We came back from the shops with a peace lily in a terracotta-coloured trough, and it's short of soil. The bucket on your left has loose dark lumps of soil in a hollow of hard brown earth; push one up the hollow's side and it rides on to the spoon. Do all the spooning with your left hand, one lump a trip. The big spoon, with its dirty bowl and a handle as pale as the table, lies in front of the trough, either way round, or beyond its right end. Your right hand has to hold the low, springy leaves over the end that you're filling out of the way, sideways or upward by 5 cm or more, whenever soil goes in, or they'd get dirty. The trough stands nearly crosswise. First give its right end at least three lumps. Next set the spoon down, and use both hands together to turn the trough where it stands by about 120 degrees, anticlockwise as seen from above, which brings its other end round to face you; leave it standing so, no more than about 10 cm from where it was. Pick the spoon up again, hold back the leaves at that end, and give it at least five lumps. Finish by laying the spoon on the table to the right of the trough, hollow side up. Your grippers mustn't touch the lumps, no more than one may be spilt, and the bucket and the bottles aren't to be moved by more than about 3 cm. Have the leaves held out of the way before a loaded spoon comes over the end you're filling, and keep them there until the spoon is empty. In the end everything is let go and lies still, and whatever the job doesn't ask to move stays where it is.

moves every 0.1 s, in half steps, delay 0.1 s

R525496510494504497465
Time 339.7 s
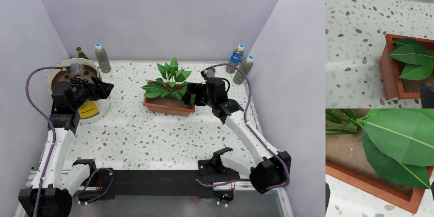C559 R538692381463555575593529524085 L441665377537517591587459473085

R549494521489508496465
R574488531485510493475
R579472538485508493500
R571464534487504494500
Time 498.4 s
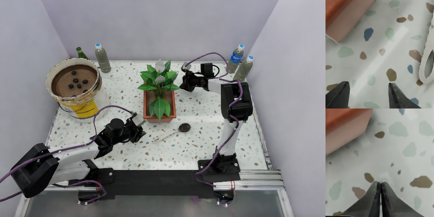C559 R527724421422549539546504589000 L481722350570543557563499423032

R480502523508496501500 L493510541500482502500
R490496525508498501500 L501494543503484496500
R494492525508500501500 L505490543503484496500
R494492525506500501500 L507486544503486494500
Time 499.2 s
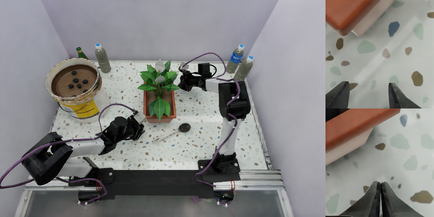C559 R524725423421548539545502589000 L480728356563547562570501429032

R497500506 L505484529503490494500
L504486525503492494500
L504488523501492496500
L505490521501492496500
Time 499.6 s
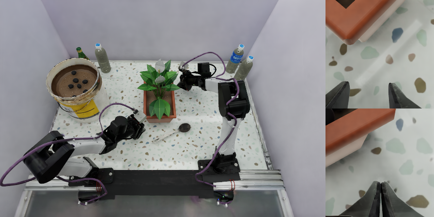C559 R524725424421547539544501590000 L480727357562545564571501430032

L503492519501494496500
L500494512
L499498506
hold
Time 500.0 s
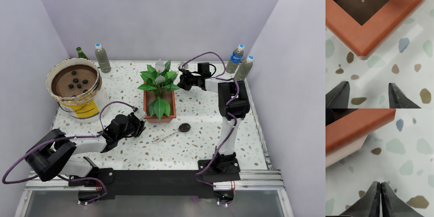C559 R524725424421547539544501590000 L480726360561544566573500432032

hold
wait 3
R494500499 L508500503
R486500500 L512500510
R480500499 L517500517
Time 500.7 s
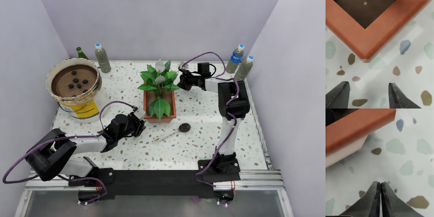C559 R524725424421547539544501590000 L480726360561544566573500432032

R476500500 L519500518500500500500
R477500504 L519498518
R479500506 L519498518
R481500507 L519496518
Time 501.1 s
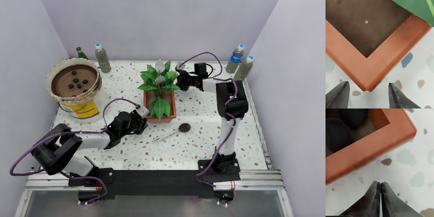C559 R519725423420547538543501590000 L483726364561545566574500432032

R481498507500502498500 L519498518
R484498509 L518500513500496500500
R488496512502500498500 L517500509
R492500513500496500500 L517500505500492500500
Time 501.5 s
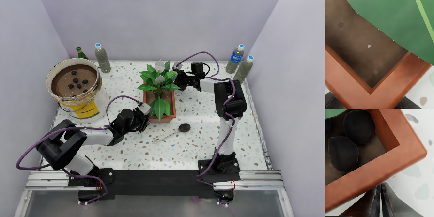C559 R516725423420547538543500590000 L486726367560545567574500433032

R488500512500494500500 L521498508500490500500
R487500514498490500500 L523496508502484500500
R486502510498484500500 L525496508502482500500
R485502508496480499500 L523496508502478500500
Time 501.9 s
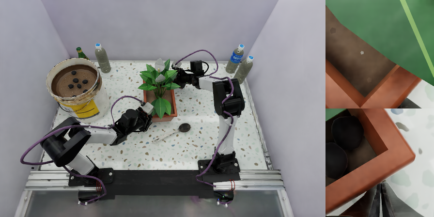C559 R515724427420547538542499591000 L489726368557545569577500436032

R485504504496478499500 L523496508500478498500
R488504500496478501500 L521496510500476498500
R488506498496478501500 L521498510500476500500
R489506496494478501500 L518498511500476500500
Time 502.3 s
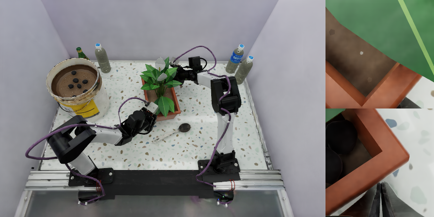C559 R513724431418547532536498593000 L493726368551544574582501443032

R487506496494478501500 L518498511500476502500
R489506492494478501500 L514500511500476502500
R491506490491480503500 L510500510500476502500
R494506487491482503500 L507500507500480502500
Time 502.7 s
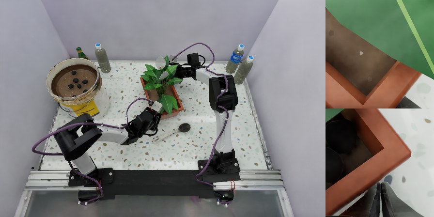C559 R511724434416547527529497596000 L498726370544544578587500451032

R494506485491482503500 L505502507500480502500
R492506485491482503500 L505502507499482504500
R495506483491486503500 L501502506499486504500
R497506483491488503500 L499502504499488504500
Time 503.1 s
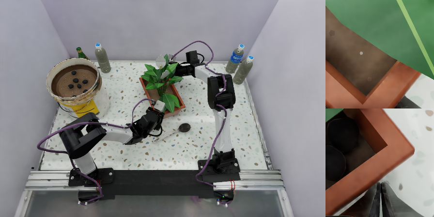C559 R509724436415548522523497597000 L500725371539544581590500457032

R497506481491488503500 L496504501499488504500
R499502484493490503500 L496504499499490504500
R499502482493492503500 L494504501499492504500
R499502480493492503500 L492504501499494504500
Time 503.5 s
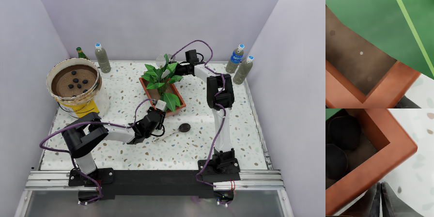C559 R509725436414548519520497598000 L501725371536543583592500460032

R499502482493494503500 L492504499499496506500
R501502482493494503500 L492504499499496506500
R501500484493494503500 L492504499
R500500488495496503500 L492504499
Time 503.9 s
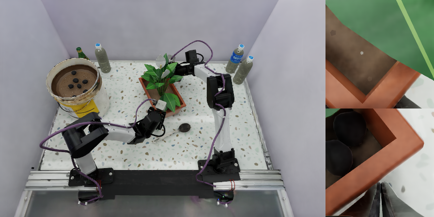C559 R509725435414548517519499598000 L501725371535544583592500461032

R499500492 L494504499
L496504497
L498504498
L498504498
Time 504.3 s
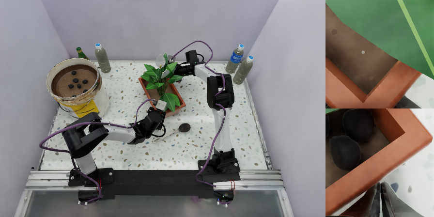C559 R509725433413547515517500598000 L501725371534544583592502462032

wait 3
R521498510 L492502474
R542496517 L482502452502502498500
R565490523500504500500 L472502428
R582486530500506498500 L462498412505504497500
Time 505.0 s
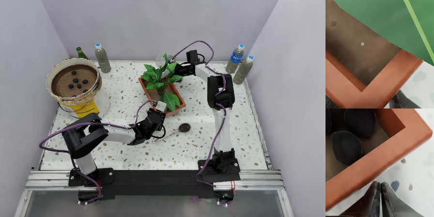C559 R510724434413547514517501599000 L500727368533545583592503462032

R588480517500514498500 L483482420508516491500
R587476503502518500500 L500478427510526488500
R581470479500528500500 L522478445513536486513
R579448467506536501500 L536480453513544486513
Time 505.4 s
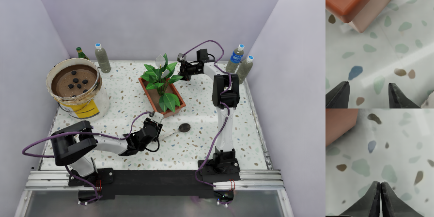C559 R524726435414547519524504597000 L497726356540543581589502455033

R558426483514532500500 L538480466512542488510
R560412496520538499500 L548478470513546486500
R565422499518544499500 L554478469515550486500
R560452494511540498500 L545482471512544490500
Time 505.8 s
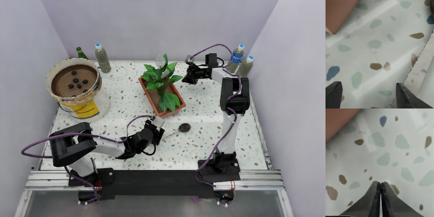C559 R532719428416545530536505593000 L502725352554538575581500441045

R568452491509544497500 L553492475514548490500
R572446494513548496500 L558498480514552490500
R563456490509542495500 L547500484512544492500
R571446490511546496500 L555496497512544490500
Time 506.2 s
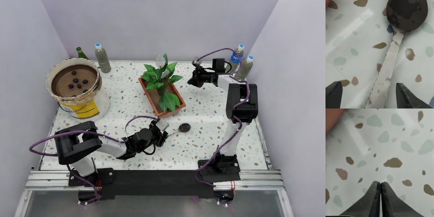C559 R540715422422544543550505586000 L509725349569533564568499427045

R574442494513548496500 L568482506515544484500
R567458489509544497500 L567478509515540482500
R566458491509542497500 L563476513515534482500
R559460498509540497500 L554470507515530482500
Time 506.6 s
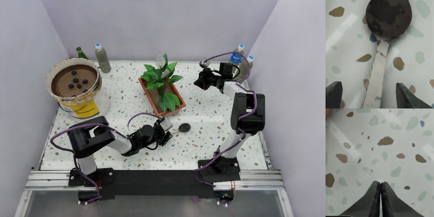C559 R548709418430543556564504577000 L516728351578532554558499418045

R558468494507538497500 L551468511515528482500
R554470495507536497500 L543470511513524486500
R546474502507530495500 L531474507512520488500
R542476503507526495500 L522476500510516490500
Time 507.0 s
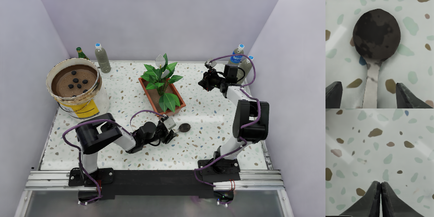C559 R553705415436542565572504569000 L522728353583527548551498414045

R538480504507524495500 L515478496510512491500
R538482500507524497500 L511480498509510493500
R538480500507524497500 L510480500509510493500
R538478502507524495500 L510480500509510493500
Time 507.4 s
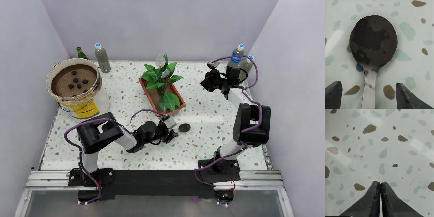C559 R556704414440542568576504565000 L523727353585526546548498413045

R538478502507524495500 L508482499507508493500
R534482504507520495500 L506486501505504495500
R530486505505518495500 L502492500
R527490509505516495500
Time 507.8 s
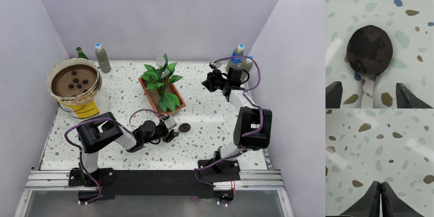C559 R558702413443542571579504561000 L524725353587522544545500411045

R523492510505514495500
R523490508505514495500 L498504502
R521490508505514495500 L498504500
R519490507505512497500 L498504500
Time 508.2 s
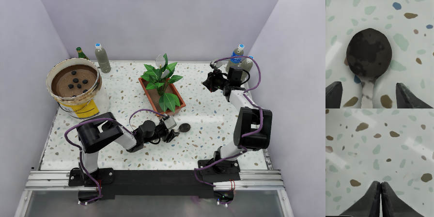C559 R559702413445542572580503560000 L524724353587521544545500411045

R515492507505508497500 L498504500
R509494506504506499500 L498504500
R504500503
hold
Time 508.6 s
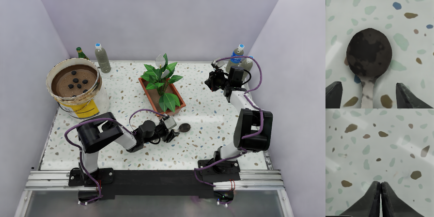C559 R561701414449541575583501556000 L524724353587521544545500411045

hold
R496498501
hold
hold
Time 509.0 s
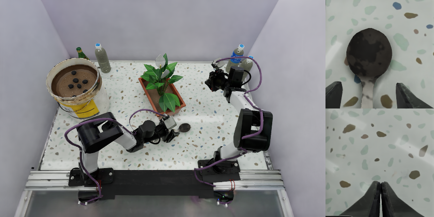C559 R561701414450541576583500555000 L524724353587521544545500411045

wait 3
L500516500
L498528500
L500524500
L500518502
L502506502503500494500
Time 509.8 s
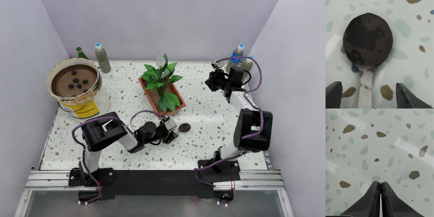C559 R561701414450541576583500555000 L524730352587525543545500411045

L502504502503500492500
L500504502
L500502502
L499500504503500494500
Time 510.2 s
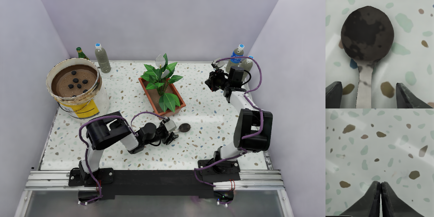C559 R561701414450541576583500555000 L524732353587524543545500411045

L499506504
L497510504
L497504504
L497504504
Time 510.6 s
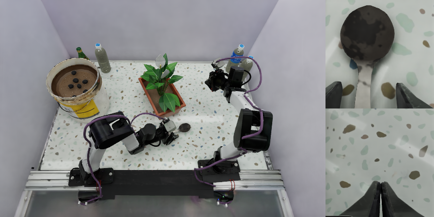C559 R561701414449541576583500555000 L524733353587522544545500411045

L496506501
L494506501
L494506501
L494508501
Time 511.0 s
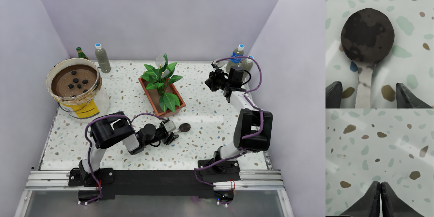C559 R561701414449541576583500555000 L524733353587521544545500411045

L494506501500498502460
L494506501500498502460
L494508499500500502467
L494508497497500504489
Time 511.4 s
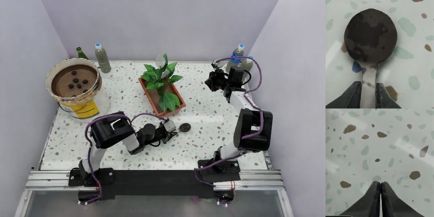C559 R561701414449541576583500555000 L524733354587520545545500411011

L496508497497500504489
L494508497497500504489
L494508497
L494508497
L496508497
L496508497
L496508497
L494508497
L496508497
L496508497
L496508497
L496508497
L496506497
L496508497
L498508498
L498506500
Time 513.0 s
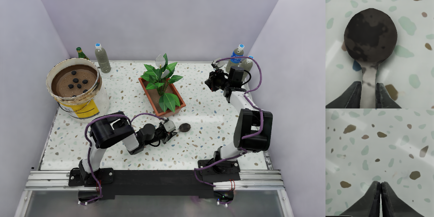C559 R561701414449541576583500555000 L524733353587520545545500411012

L498506500
R496498473 L498480500
R491496448 L498454500
R486496418 L496426497
R483496400500502502500 L500394500503498494490
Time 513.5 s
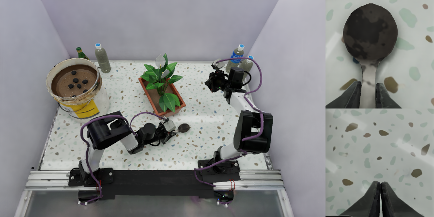C559 R561701411449541576583500555000 L522733353586527544546500411012

R481500399 L507370505508498487490
R481510399498504502500 L505352507514494480490
R483516400494504501500 L501344504514490476490
R485522398492506501500 L495340503516486476490
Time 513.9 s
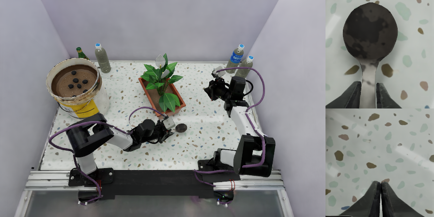C559 R557697397448536577583498556000 L518725350584534543546499411012

R492522426492506501500 L503364505514488476490
R488528427490508500500 L492374501514486478490
R483534424488508500500 L483382495512482480490
R475536408488510500500 L471374491512478480490
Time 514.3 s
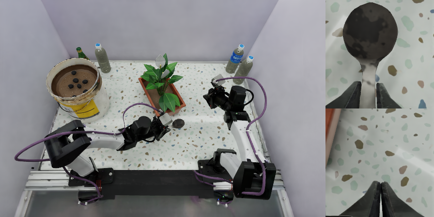C559 R554695385448534578583497556000 L513715350580535548551501414012

R484530428490510500500 L482374497515482474490
R481530436488514498500 L478376498515480474490
R474540441486516498500 L470388497512476476490
R461548432485518495500 L459390491512472480490
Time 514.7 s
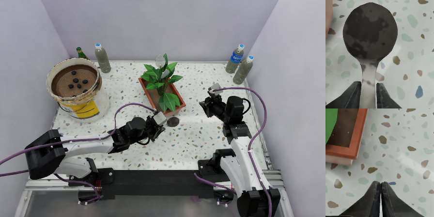C559 R547693373446531578582496558000 L506706347576535555558502418012

R480544450487520496500 L475392494512478476490
R486534465491528494500 L472388497512476476490
R485536481491534492500 L468392499512474478490
R462540473494532489500 L459382493512472478490
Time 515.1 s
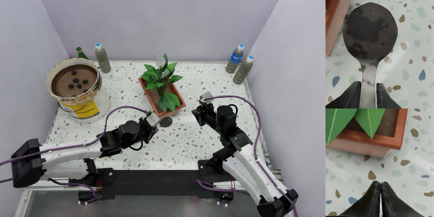C559 R537694363444532577580497560000 L498700343570536561565504424012

R478534484495532491500 L476376498513476472490
R486528502502540490500 L475366502513474470490
R482514513507544495500 L473362504513472470490
R457504503511538496500 L464356498513470472490
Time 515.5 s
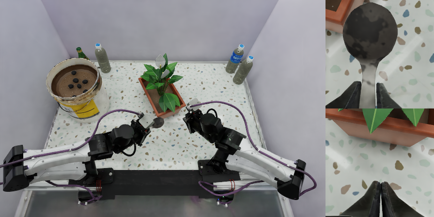C559 R528699356447538576581495559000 L489696340563539568571507430012

R463494504510530500500 L476364500514474468490
R461476512513534506500 L469366505512472467490
R453462512516534513500 L462374506511470471490
R431460500516530513500 L451372500509468473490
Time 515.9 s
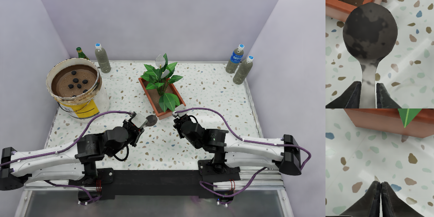C559 R519704353456542579584488554000 L482688337556538574577509437012

R443468500514524511500 L465376502511472469490
R451480512513526506500 L458378509507470469490
R452478520513526506500 L446386517505466470490
R439472522515526507500 L438386518503466472490
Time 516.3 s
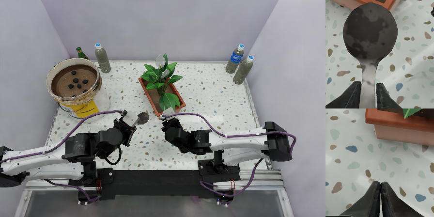C559 R508704351460541582586485549000 L474680335549538579582511444012

R439482534513522504500 L431384527503464470490
R454490545514518502500 L423392536501464472490
R466488555514518500500 L426402540500466474490
R472488566514516498500 L433412545498470475490
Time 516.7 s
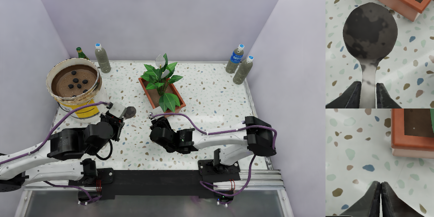C559 R498705354465539585588483544000 L461672338535540584590509458012

R476488571515514496500 L444420545496480475490
R480490572513512496500 L453422549496486473490
R489490567511508494500 L460422554498492475490
R498490560511506494500 L473422560502500478490
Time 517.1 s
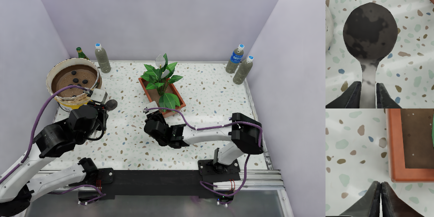C559 R494707363471537588590479539000 L444670344517549586598503479012

R507490556509504493500 L480420568505506481490
R519492544509504493500 L483420574509510483490
R530494536508504491500 L480416580513510486490
R542498527508504491500 L475410585516510489490
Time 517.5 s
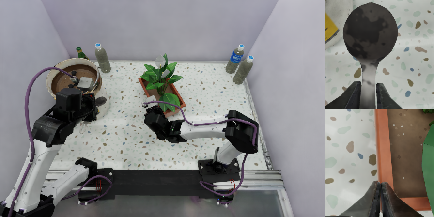C559 R494707370472536589590476537000 L434670351510561579600496491012

R553502523506504489500 L468408590520508491490
R561502521506504489500 L462410593521506495490
R559496520508504491500 L455416596520504499490
R557492520507504493500 L451414595522502502490
